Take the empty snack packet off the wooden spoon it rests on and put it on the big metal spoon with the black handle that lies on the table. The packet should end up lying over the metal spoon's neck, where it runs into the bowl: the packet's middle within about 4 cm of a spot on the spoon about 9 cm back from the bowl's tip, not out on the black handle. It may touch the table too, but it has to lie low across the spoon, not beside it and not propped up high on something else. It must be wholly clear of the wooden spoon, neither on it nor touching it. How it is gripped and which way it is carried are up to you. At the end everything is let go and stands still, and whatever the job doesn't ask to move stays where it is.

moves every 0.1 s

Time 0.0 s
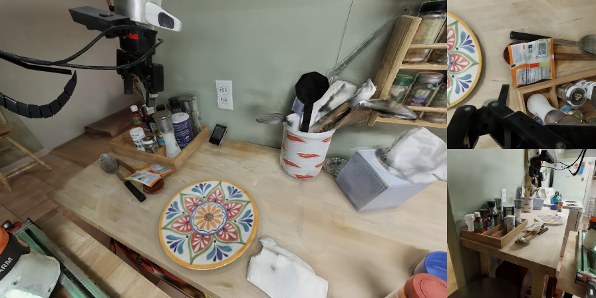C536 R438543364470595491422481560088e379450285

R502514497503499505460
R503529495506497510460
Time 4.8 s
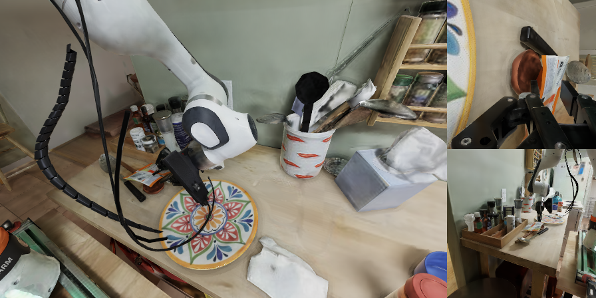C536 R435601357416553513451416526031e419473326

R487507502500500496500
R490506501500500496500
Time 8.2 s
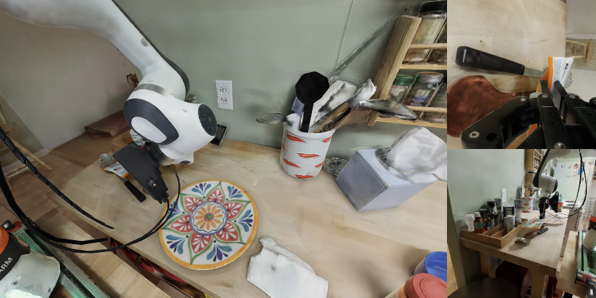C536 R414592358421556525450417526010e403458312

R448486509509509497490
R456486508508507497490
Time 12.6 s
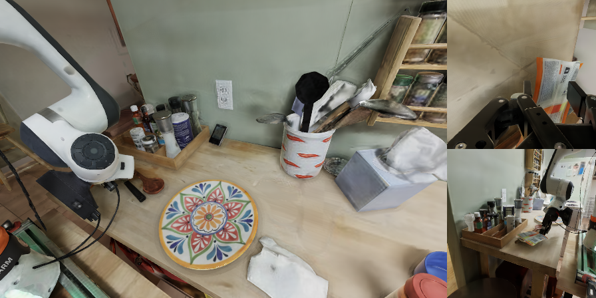C536 R380604364441565548440425528044e386451303

R493509503494499494500
R493508503495500495500
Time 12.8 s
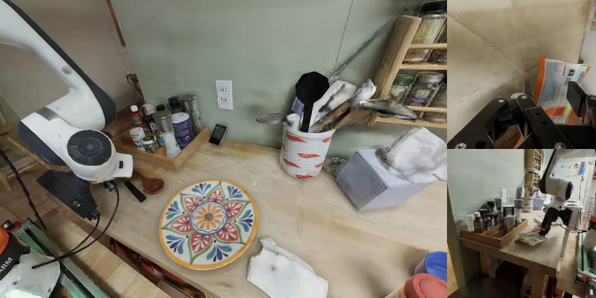C536 R379605364443568547438427529044e385451304

R494505503496500497500
R495502503497500499500
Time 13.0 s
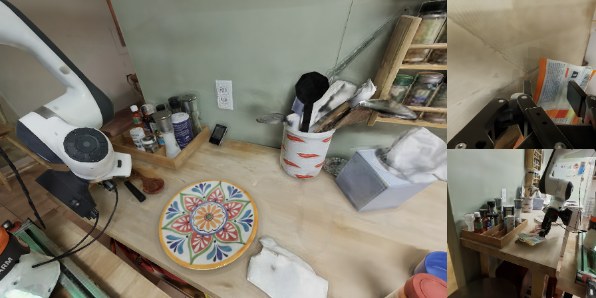C536 R379606364444569546436429530044e384451304

R497501502
R498500503
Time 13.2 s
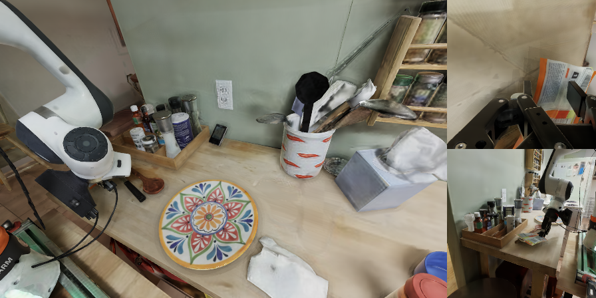C536 R378606364444570545436429530044e384451304

R497500503
R497500503
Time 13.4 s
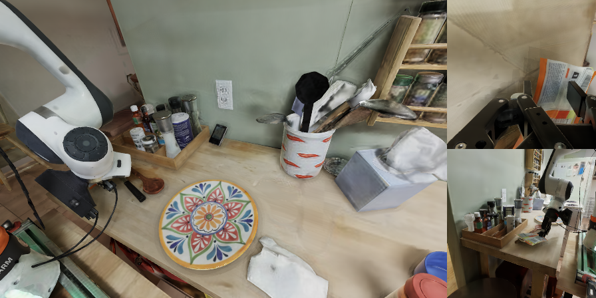C536 R378606364444570545436429531044e384451304

R498499503
R499499503
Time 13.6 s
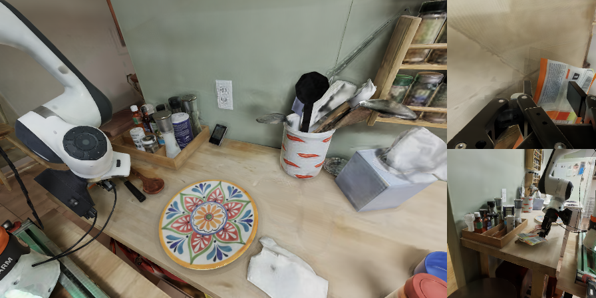C536 R378606364444570544436429531044e384451304

R501499503
R502500502
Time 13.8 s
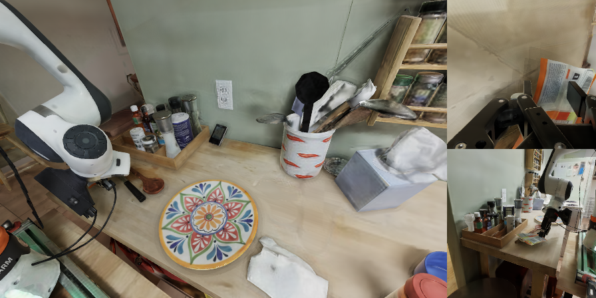C536 R377606365444570544436430531044e384451304

R502500501
hold
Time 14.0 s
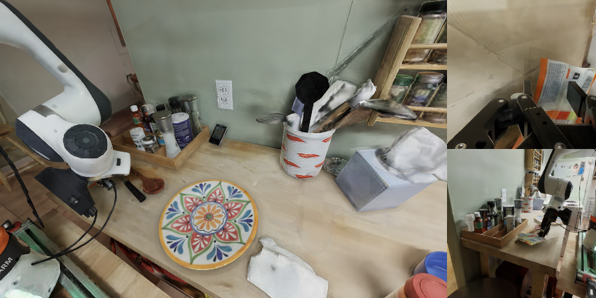C536 R378606365444570544436430531044e384451304

hold
hold
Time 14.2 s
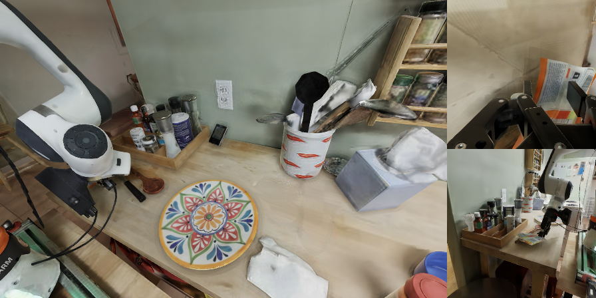C536 R378606365444570544436430532044e384451304

hold
hold
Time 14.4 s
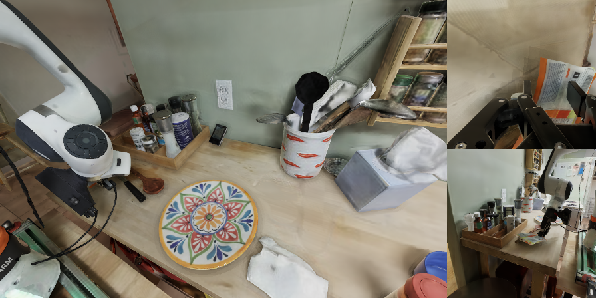C536 R378606365444570545437430532044e384451304

hold
R503501496499500498500
R508501493498500497500
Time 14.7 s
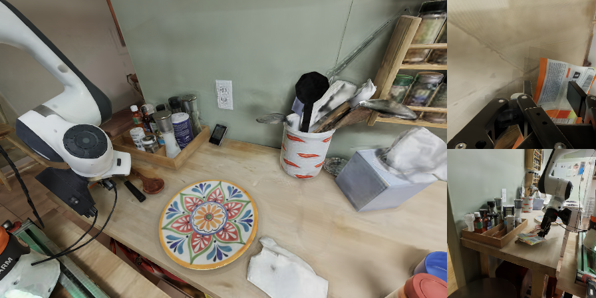C536 R378606365445571544436430532044e384451304

R515501487494500492500
R519500482491499489500
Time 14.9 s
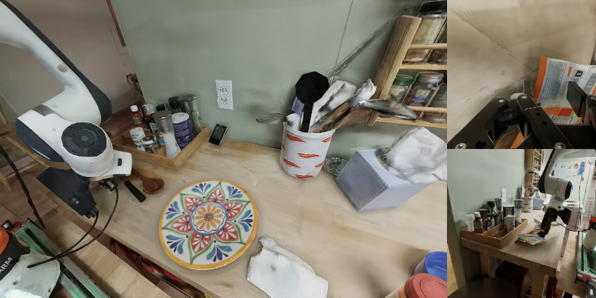C536 R381607363448574543434434535044e384451303

R528481486494499493500
R535463491499499498500
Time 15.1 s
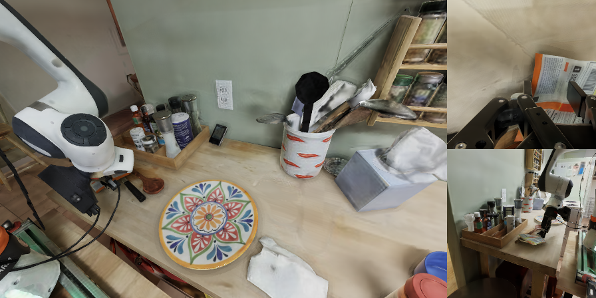C536 R385606362450578538431438536044e382450299

R545451501502500501500
R551446509504501503500
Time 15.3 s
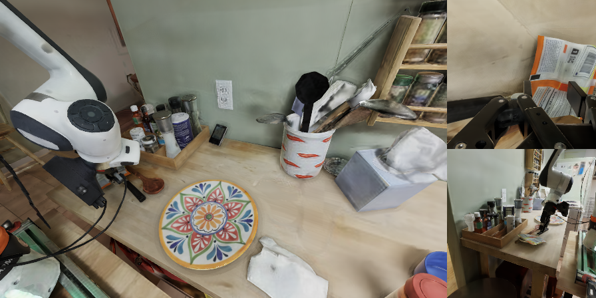C536 R393599363451578539430438536044e381450292

R551446514504501504540
R550448516503500504540
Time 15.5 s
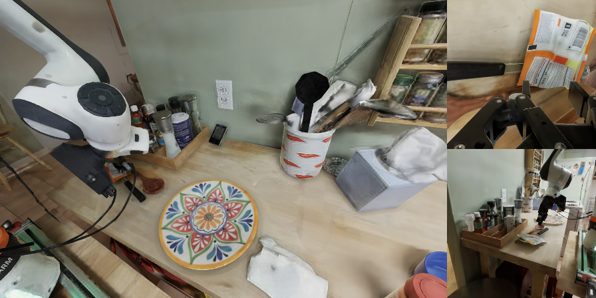C536 R401591366451576542431436535052e379450287

R534465509501499504540
R518481502499498503531
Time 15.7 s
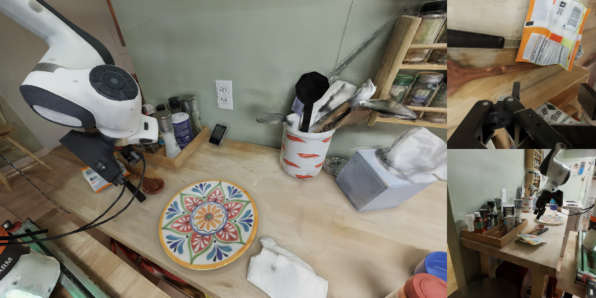C536 R407585369451575544432435534071e378450285

R504494496498498503522
R497500493497498503512
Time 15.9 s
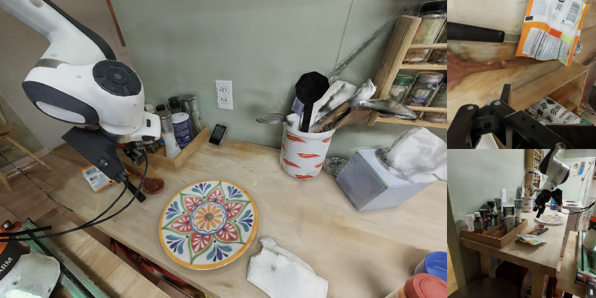C536 R408584369451575544432435535087e378450285

R496501493498498503500
R497501493498497503500
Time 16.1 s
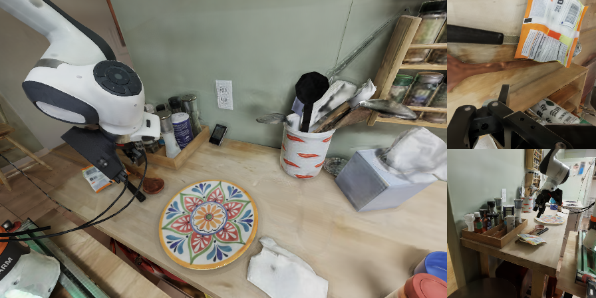C536 R408584369450575543432435534088e378450285

R498501494498498502500
R500501496
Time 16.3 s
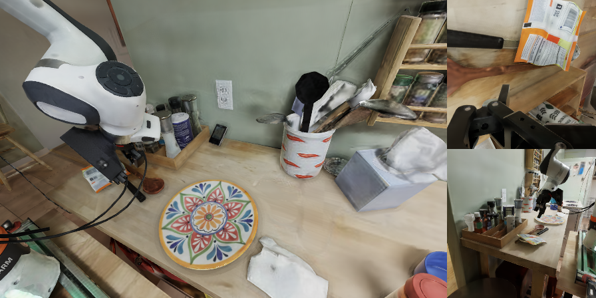C536 R408584367449575542433434534088e378450285

hold
hold
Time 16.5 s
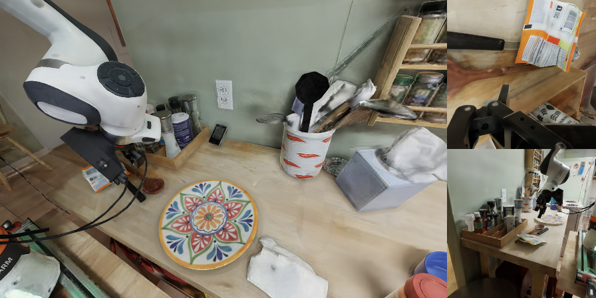C536 R408584367448575542433434535088e379450285

hold
hold
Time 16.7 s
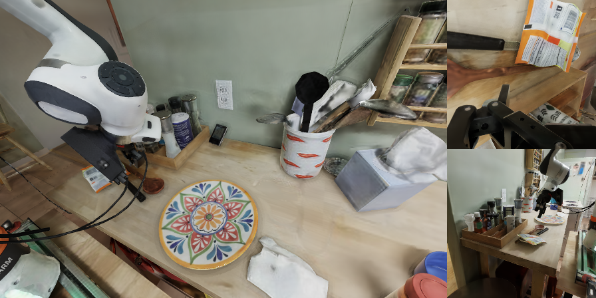C536 R408584367448575541433434535088e379450285

hold
hold
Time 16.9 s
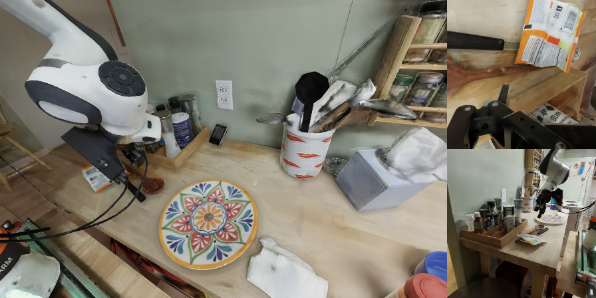C536 R408584367448575541433434535088e379450286

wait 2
R492504511500502500500
R483509523500503500500
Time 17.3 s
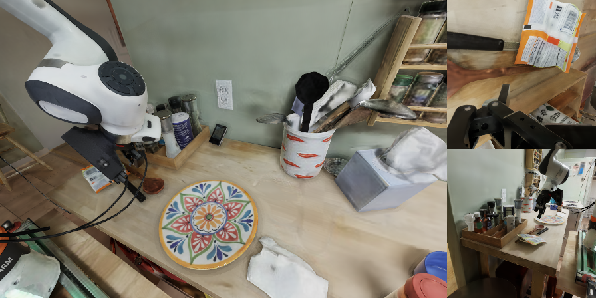C536 R407584368448575541433434535088e379450286

R475513533501504500500
R472518539500505499500
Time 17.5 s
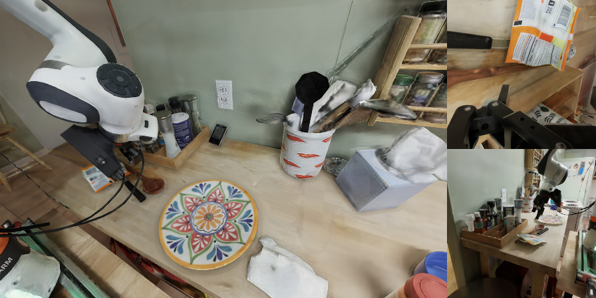C536 R403585373448574543435433536088e379450288

R471520540500506498500
R473521539500506498500
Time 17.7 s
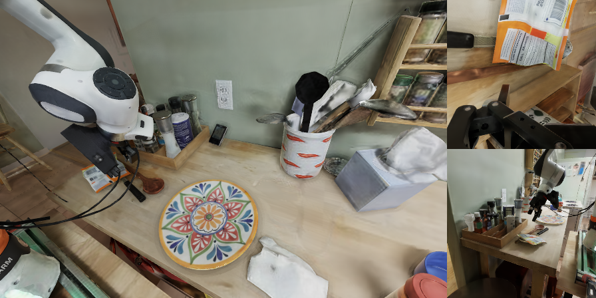C536 R397587379448574544436433537088e380450292

R475522538500506497500
R476523538500506497500
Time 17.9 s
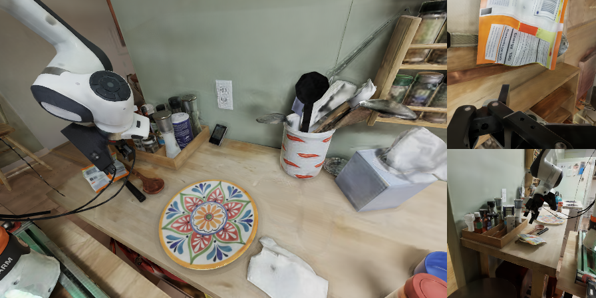C536 R393589384449574545438433540088e380450296

R478523536500505497500
R480527530500504496500
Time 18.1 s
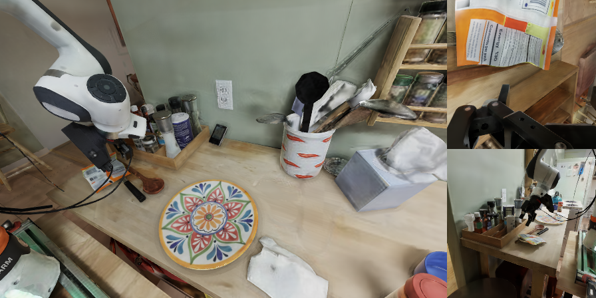C536 R388591390450573546439432541088e381451301

R485529523500502496500
R489528516500501496500
